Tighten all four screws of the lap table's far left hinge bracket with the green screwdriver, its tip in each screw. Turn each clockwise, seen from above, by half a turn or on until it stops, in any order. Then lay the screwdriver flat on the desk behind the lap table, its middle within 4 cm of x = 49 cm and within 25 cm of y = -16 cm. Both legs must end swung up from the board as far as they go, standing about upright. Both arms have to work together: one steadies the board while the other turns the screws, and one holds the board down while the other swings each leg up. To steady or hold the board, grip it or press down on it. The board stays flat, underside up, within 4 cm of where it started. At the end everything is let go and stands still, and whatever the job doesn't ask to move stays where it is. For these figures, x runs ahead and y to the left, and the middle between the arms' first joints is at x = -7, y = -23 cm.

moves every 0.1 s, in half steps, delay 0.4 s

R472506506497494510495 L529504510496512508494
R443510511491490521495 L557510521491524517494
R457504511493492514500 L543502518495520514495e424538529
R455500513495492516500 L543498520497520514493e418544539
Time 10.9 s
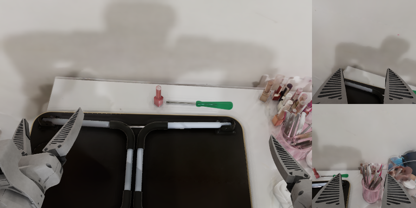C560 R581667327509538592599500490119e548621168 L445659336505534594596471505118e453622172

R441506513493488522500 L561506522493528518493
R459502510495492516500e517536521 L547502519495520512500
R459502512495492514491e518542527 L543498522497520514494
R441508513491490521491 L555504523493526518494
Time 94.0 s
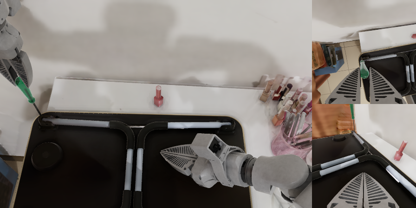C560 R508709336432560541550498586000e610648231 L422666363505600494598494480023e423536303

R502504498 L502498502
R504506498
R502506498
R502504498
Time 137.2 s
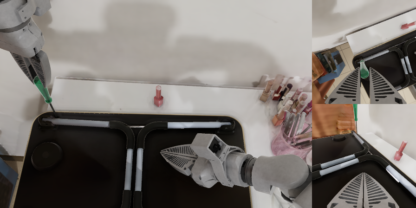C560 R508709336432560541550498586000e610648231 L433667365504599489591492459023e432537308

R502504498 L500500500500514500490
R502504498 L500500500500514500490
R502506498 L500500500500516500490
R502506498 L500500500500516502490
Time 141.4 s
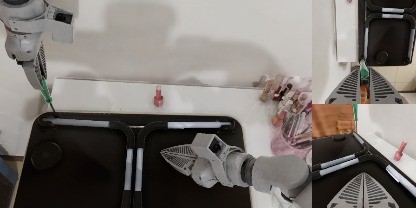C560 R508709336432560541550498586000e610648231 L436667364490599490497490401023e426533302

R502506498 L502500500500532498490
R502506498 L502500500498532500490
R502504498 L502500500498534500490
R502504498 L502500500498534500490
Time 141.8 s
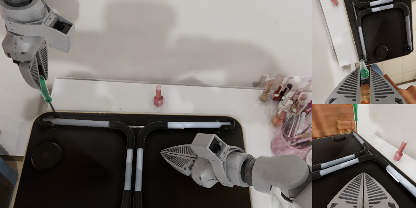C560 R508709336432560541550498586000e610648231 L436667364487599492474489404023e424533301

R502506498 L500500500500532498490
R502506498 L500500498500532498490e484504493
R502504498 L500500498500532500490
R502504498 L500500500498532500490
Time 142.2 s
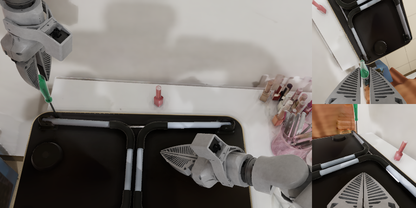C560 R508709336432560541550498586000e610648231 L436667363486599495452488413023e423533300

R502506498 L500500500498532500490
R502506498 L500500500498532500490
R502504498 L500500500500532500490
R502504498 L498500500500532498490e484508495
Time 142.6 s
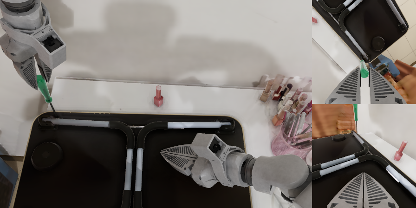C560 R508709336432560541550498586000e610648231 L436667363485599498434488426023e420533299

R502506498 L498500500500532498490e484510497
R502506498 L500500500498530500490
R502504498 L500500502498530500490
R502504498 L500500502500530500490
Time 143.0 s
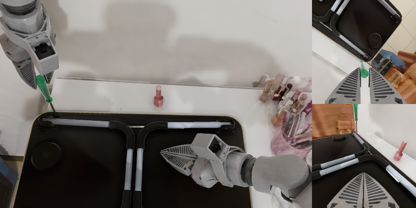C560 R508709336432560541550498586000e610648231 L436667362485599500419488443023e420534299

R502506498 L498500502500530500490
R502506498 L498500502500530500490e484512499
R502504498 L500500502500528500490e482514499
R502504498 L498502502498526500490
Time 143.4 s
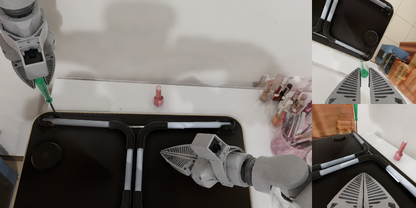C560 R508709336432560541550498586000e610648231 L436667362485599503408487462023e418535298

R502506498 L498500502498526500490
R502506498 L498500502500528500490
R502504498 L498500500500526500490
R502504498 L498500502500524500490
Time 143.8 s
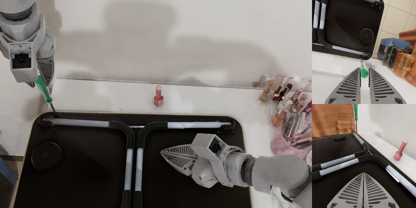C560 R508709336432560541550498586000e610648231 L436667361486599505402487482023e415536298

R502506498 L498500502500524500490
R502506498 L498500502500524500490
R502504498 L498500502498522500490
R502504498 L498500502498522500490
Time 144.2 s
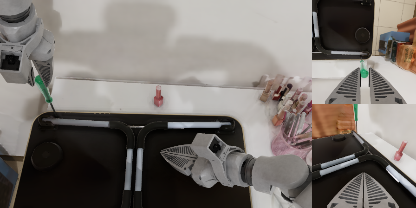C560 R508709336432560541550498586000e610648231 L436667361487599507401487501023e414537298

R502506498 L498502502500520500490e486514499
R502506498 L498502500500518500490e484512497
R502504498 L498502500500516500490
R502504498 L498500502500514500490
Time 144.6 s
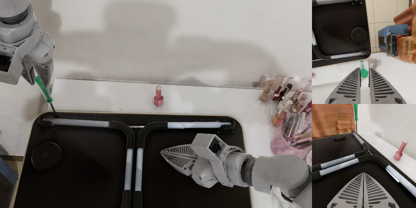C560 R508709336432560541550498586000e610648231 L435667361489599509402487518023e413538298

R502506498 L498500502500512500490
R502506498 L500500502500510500490
R502504498 L500500502500508500490
R502504498 L500500502500506500490e508490500
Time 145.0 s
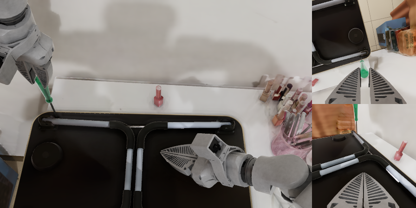C560 R508709336432560541550498586000e610648231 L435667361490599510405487530023e411540297

R502506498 L498500500e510488499
R502506498 L500500502
R502504498
R502504498
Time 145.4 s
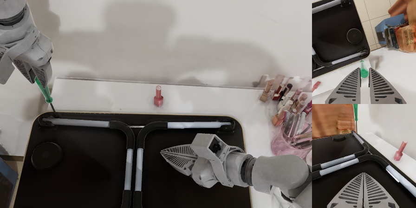C560 R508709336432560541550498586000e610648231 L435667361491599510407488536023e410541297

R502506498
R502506498
R502504498
R502504498
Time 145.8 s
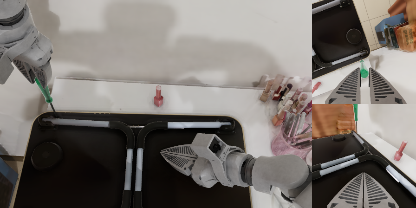C560 R508709336432560541550498586000e610648231 L435667360491599510408488537023e411539297

R502506498
R502506498
R502504498
R502504498
R502506498
R502506498 L500490502
R502504498 L500478502
R502504498 L500464502
R502506498 L500454504
R502506498 L500450502e515464481
R502504498 L500450500504500500490e513462475
R502504498 L513466513502514504490
R502506498 L523488521498528508490
R502506498 L521506519493534510490
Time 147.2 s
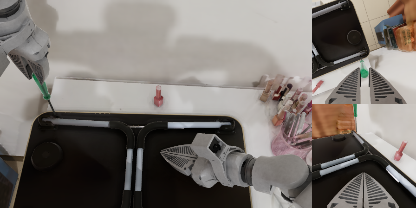C560 R508709336432560541550498586000e610648231 L434661360491599510408488537023e412536296

R502504498 L519512515491534511490
R502504498 L519514513491534511490e550500533
R502506498 L521516511491534513490e556492529
R502506498 L527506520493536512490
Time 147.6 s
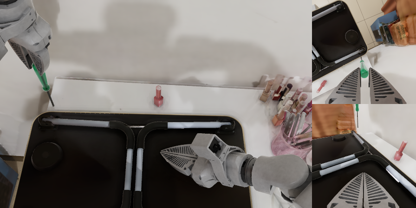C560 R508709336432560541550498586000e610648231 L437656363488599512414484548023e416533296

R502504498 L529506520493536510490
R502504498 L525512513491534511490
R502506498 L527512512491534511490e569480510
R502506498 L529510518493536510490e580472505
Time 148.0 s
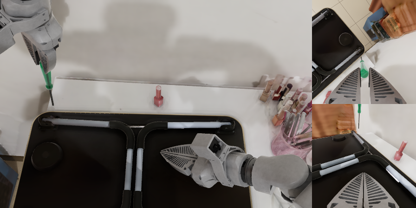C560 R508709336432560541550498586000e610648231 L439657366482598510430481568023e425534302

R502504498 L532496530497538510490
R502504498 L534498528497538510490
R502506498 L527504522495538510490
R502506498 L527506522493538510490e554496503
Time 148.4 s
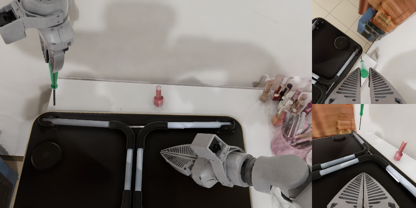C560 R508709336432560541550498586000e610648231 L442660368477597508449481584023e434534306

R502504498 L527506522493536510490e554498503
R502504498 L530508526495536510490
R502506498 L528512526495536510490
R502506498 L521536521494528506490
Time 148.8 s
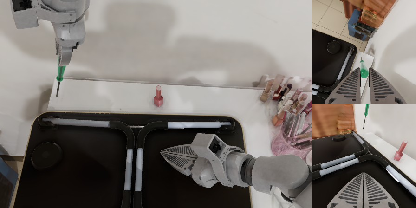C560 R508709336432560541550498586000e610648231 L446661373472595510474482595023e445532307

R502504498 L517554519496520504490
R502504498 L509556512496510502490
R502506498 L506548508
R502506498 L526536504500500498490
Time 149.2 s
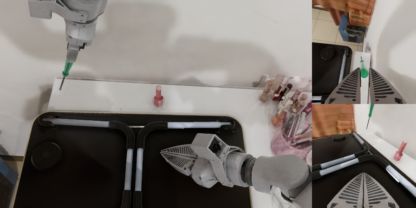C560 R508709336432560541550498586000e610648231 L450663378468594514498485599023e454533308

R502504498 L548530503502502494490e527518508
R502504498 L560534500500502492490
R502506498 L560534502500502492490
R502506498 L560540502500502492490
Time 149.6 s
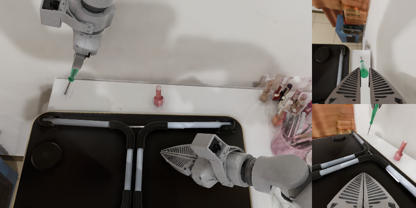C560 R508709336432560541550498586000e610648231 L451673380467594514504487599023e457539312

R502504498 L558542501500500492490
R502504498 L554546501500500492490
R502506498 L552548501499500490490
R502506498 L548550501499502490490
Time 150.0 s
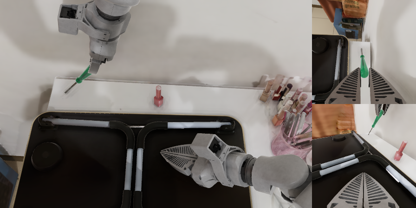C560 R508709336432560541550498586000e610648231 L461679381472595514505487599023e461543314

R502504498 L546552501498502492490
R502504498 L544554501498502492490
R502506498 L544556503499500490490
R502506498 L530536500500500492490
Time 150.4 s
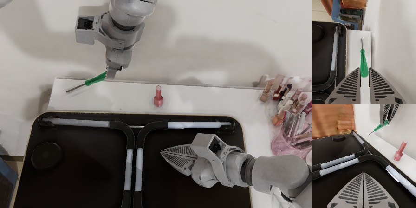C560 R508709336432560541550498586000e610648231 L469686381476596514504486599023e463548317

R502504498 L524534499500500494490
R502504498 L524536501500502494490
R502506498 L524538501498502494490
R502506498 L520522501
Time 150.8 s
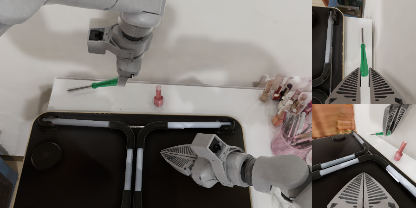C560 R508709336432560541550498586000e610648231 L476697382481597514504486599023e466557320

R502504498 L514518503500500496490
R502504498 L514518503
R502506498 L514518503
R502506498 L512514503500502496490
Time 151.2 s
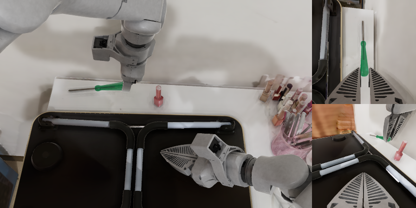C560 R508709336432560541550498586000e610648231 L479703382483598514504487599023e466561321

R502504498 L512512503
R502504498 L512512503
R502506498 L510512505502500496490
R502506498 L510512505
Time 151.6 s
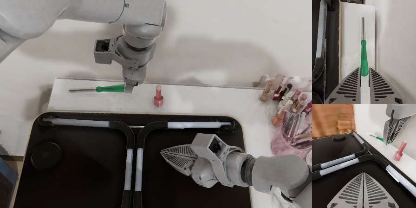C560 R508709336432560541550498586000e610648231 L480707382484598513504487599023e467564321

R502504498 L510508503
R502504498 L510504501
R502506498 L508500502
R502506498 L508498502
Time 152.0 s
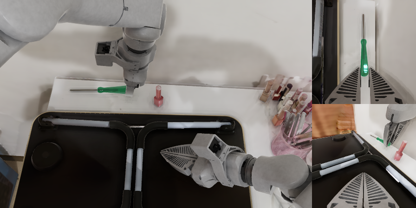C560 R508709336432560541550498586000e610648231 L481709383486598514504487599023e467565322

R502504498 L510498501
R502504498 L510498501
R502504498 L506500502
R502506498
R502506498
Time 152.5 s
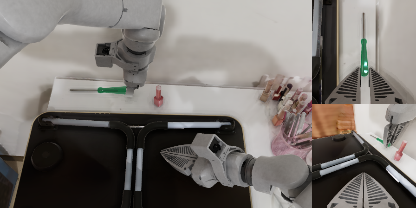C560 R508709336432560541550498586000e610648231 L481710383486598514504487599023e466566322

R502504498
R502504498
R502506498
R502506498
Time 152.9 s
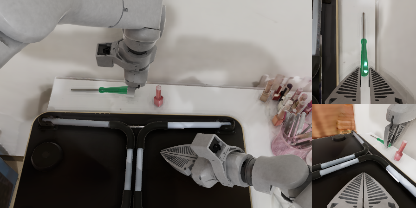C560 R508709336432560541550498586000e610648231 L482710383487598514504487599023e466566322

R502504498
R502504498 L500500500500500500515
R502506498 L500500500500500500515
R502506498 L500500500500500500514
R502504498
R502504498
R502506498
R502506498
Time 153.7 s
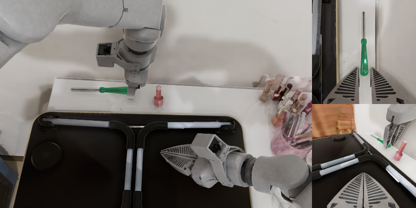C560 R508709336432560541550498586000e610648231 L482710383487598514504487599034e466566322

R502504498 L500490500
R502504498 L500482500
R502506498 L500458496
R502506498 L498438492
R502504498 L496428474489468487500
R502504498 L495428456480436473500
R502506498 L486450459487416479500
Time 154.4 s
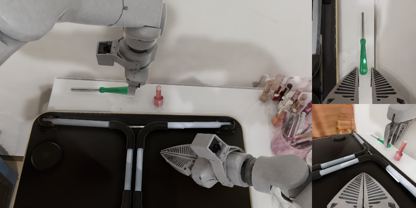C560 R508709336432560541550498586000e610648231 L483708383487598514505486599035e465564322

R502506498 L482472465493410488500
R502504498 L480492459496410496500
R502504498 L477500457496410500500
R502506498 L479502455496408502500
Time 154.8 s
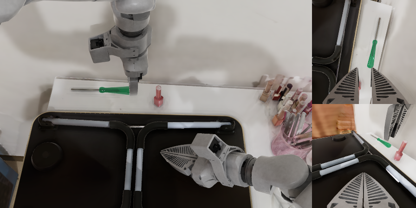C560 R508709336432560541550498586000e610648231 L485695376497600504476496597035e459557321

R502506498 L485500457498404502500
R502504498 L484496471498424504500
R502504498 L482494467498414504500e467472488
R502506498 L484494465500406504500
